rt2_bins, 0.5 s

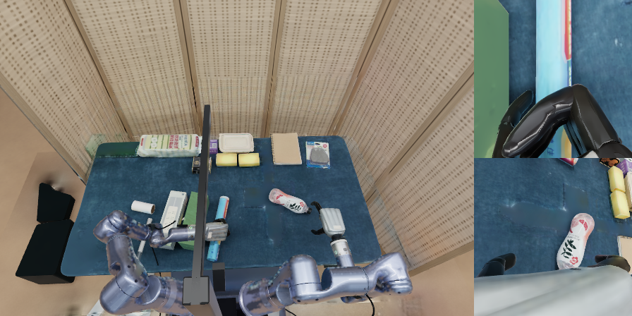R 307 -373 178, 39 53 -75, 89 -2 45, 97, tips -12 76 137, -18 158 142, -26 78 89, -36 77 70, -51 83 61. L 333 24 29, 35 2 -94, -18 -98 -9, 53, tips 24 85 123, 42 130 141, 37 73 85, 46 78 65, 62 74 56. Camera -146 -46 1272, 57 -1 -82, -2 -100 0

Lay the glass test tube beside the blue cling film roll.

0 128 128 128 128 128 128 0 128 128 128 128 128 128 128 128 128 128 128 128 128 128 128 122 135 182 130 133 129 96 128 128 128 128 128 128 128 128 128 128 128 128 128 128 128
